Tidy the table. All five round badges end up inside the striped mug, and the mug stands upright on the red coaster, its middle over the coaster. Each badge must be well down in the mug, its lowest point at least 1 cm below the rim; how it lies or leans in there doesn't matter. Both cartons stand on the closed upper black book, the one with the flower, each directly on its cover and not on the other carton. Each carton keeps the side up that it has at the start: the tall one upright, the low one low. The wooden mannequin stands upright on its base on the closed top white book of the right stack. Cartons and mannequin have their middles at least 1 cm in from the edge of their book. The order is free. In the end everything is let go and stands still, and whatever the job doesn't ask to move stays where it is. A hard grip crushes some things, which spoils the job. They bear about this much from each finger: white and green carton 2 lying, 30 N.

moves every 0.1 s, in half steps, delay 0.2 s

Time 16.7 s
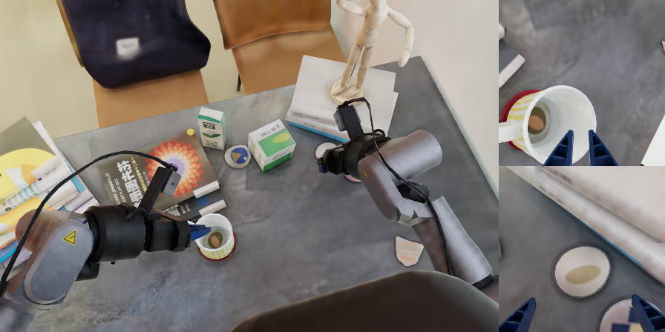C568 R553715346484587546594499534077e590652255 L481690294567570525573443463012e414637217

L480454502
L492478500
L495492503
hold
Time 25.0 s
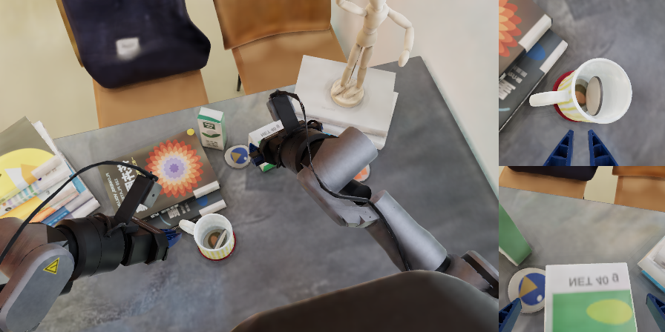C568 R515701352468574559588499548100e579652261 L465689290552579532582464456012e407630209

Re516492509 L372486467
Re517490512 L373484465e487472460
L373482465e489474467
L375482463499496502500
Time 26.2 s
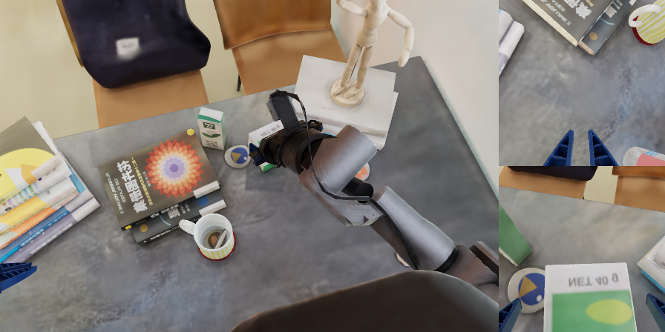C568 R515701352468574559587499549100e582650264 L407681273550580534584465458012e399613193

hold
hold
hold
hold
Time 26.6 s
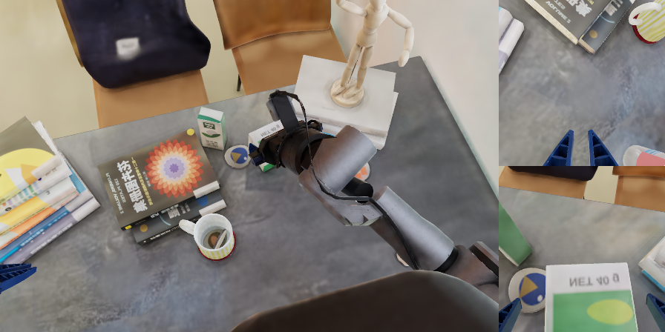C568 R515701351468574559588499548100e582650264 L407681273550580534584465458012e398612193

hold
R501512503
R503524505
R504550508500498500500
R500568508
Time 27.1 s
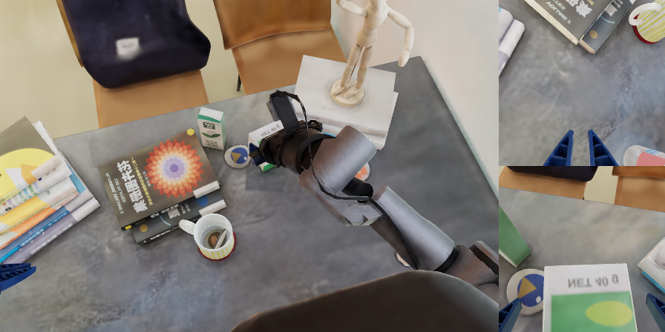C568 R515702352468574559588499548100e582650264 L407681273550580534584465458012e398612193

R499560502
R496538499
R496514501500500500491
R498506499500500500491
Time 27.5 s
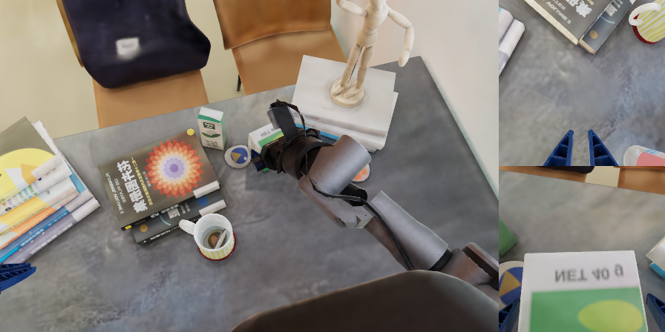C568 R516712353468574559587500549100e580650264 L407681273550580534584465458012e398612193

R497500501500500500482
R498500499500500500482e508494509
R498500499500498500482e508494509
R500502500501498498487
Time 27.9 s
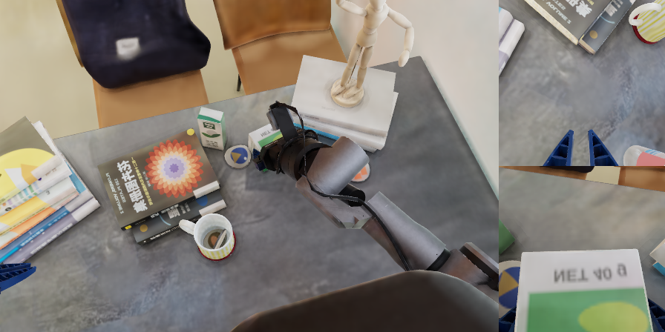C568 R515714354467574559587500549084e580651264 L407681273550580534584465458012e398612193

R500500500500500500488
R501500498500500500491
R502500501
hold
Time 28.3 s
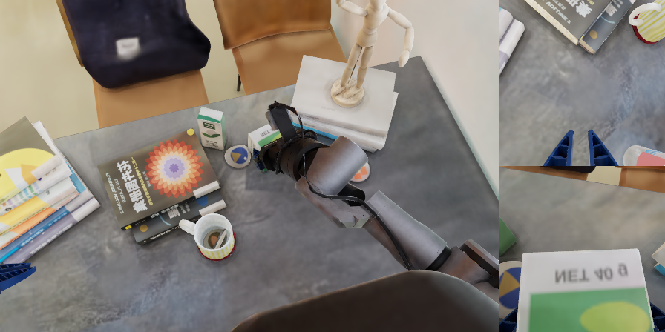C568 R515714354467574559587499549081e580650264 L407681273550580534584465458012e398612193

hold
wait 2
R501484498
R499466496
R486452483500492506490
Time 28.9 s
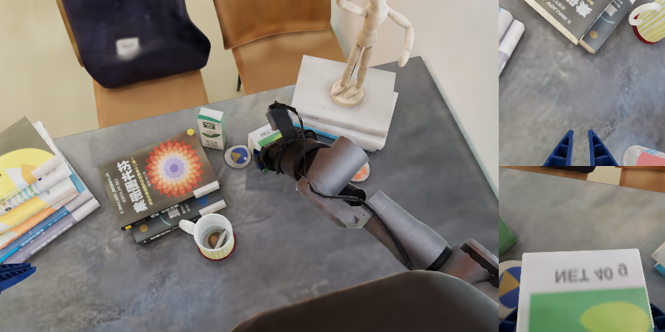C568 R515714354467574559587499550081e581650265 L407681273550580534584465458012e398612193

R478448470501486509490
R448456450501476509490
R414466433500468508490
R387468433498464506490
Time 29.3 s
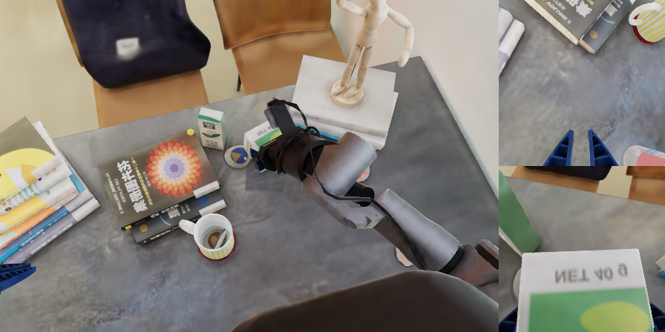C568 R511705349460573556583502556081e584649265 L407681273550580534584465458012e398612193

R375464443499462504490
R363458462500464500490
R363462474501468496490
R370470493506474495490e400476538
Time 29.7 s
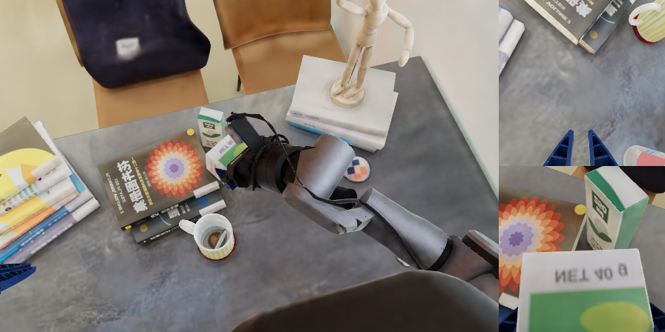C568 R489699336446572543566505575081e579647268 L407681273550580534584465458012e398612193

R388488503506480494490e403470531
R424516508504488495490
R453534509503492497490
R482538505
